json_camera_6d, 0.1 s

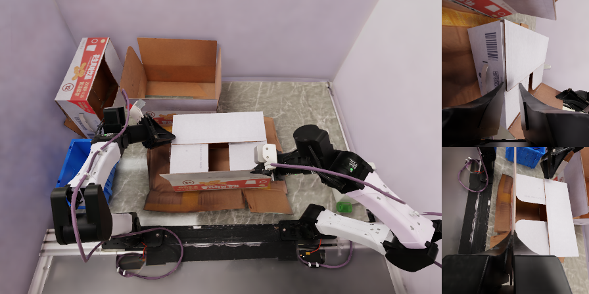R 91 68 725, -89 16 42, -6 -97 25, 2. L -180 -35 893, 72 -20 66, 55 -41 -73, 30. Camera 943, 4 -50 -86
{"right": {"position": [0.091, 0.068, 0.725], "rotation": [-0.444, -0.198, -0.874, -0.057, -0.967, 0.248], "gripper": 0.002}, "left": {"position": [-0.180, -0.035, 0.893], "rotation": [-0.422, -0.887, 0.185, 0.550, -0.413, -0.726], "gripper": 0.030}}

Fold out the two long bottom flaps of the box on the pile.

{"right": {"position": [0.091, 0.067, 0.725], "rotation": [-0.444, -0.197, -0.874, -0.057, -0.967, 0.247], "gripper": 0.000}, "left": {"position": [-0.173, -0.031, 0.895], "rotation": [-0.412, -0.889, 0.200, 0.552, -0.419, -0.721], "gripper": 0.030}}
